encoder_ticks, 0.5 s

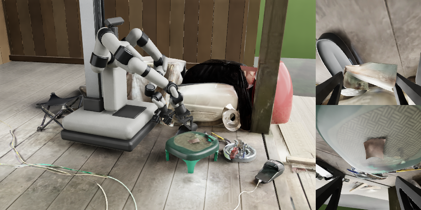R joints -73 35 -93 -75 -99 -29 3, 495 -162 233, 35 22 -91, -60 80 -4, 71. L joints -40 32 -95 -112 -49 75 -70, 288 91 119, 10 27 -96, -96 28 -2, 66. Camera 853 -1665 912, -31 89 -34, 94 33 0
1214,2450,991,1194,918,1718,2082,71,1595,2416,962,771,1485,2899,1252,66

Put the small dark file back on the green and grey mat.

1224,2458,1010,1187,906,1706,2081,71,1684,2397,1015,821,1495,2936,1278,50
